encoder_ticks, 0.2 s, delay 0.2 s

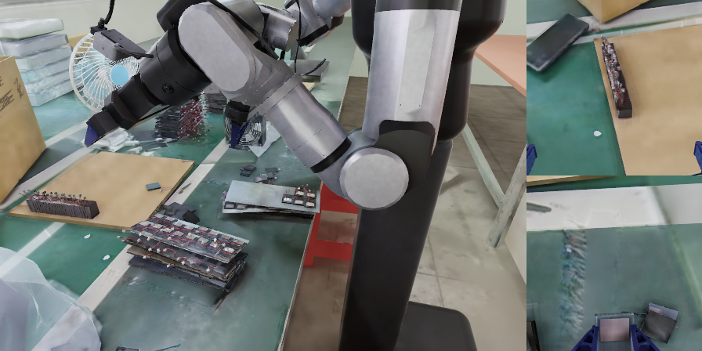R joints -56 -37 64 -117 -39 92 -4, 331 -65 96, 34 2 -94, -3 -100 -4, 22. L joints -8 9 8 -137 15 83 93, 443 227 231, 81 -11 -57, -14 -99 -1, 103. Camera 50 712 461, 23 -84 -49, -97 -26 0
1414,1630,2774,714,1608,3099,2008,22,1955,2153,2139,488,2215,2990,3101,103

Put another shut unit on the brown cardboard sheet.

1358,1681,2767,868,1584,3039,1914,11,1955,2153,2139,488,2215,2990,3101,103
